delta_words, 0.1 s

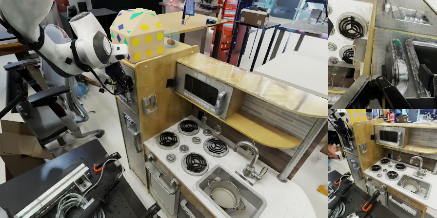R -171 426 717, 25 92 30, -77 0 64, 52. Camera 761, 0 61 79, 100 0 0

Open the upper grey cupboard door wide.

R left 2 down 3 near 7 tipaway 0 close 40
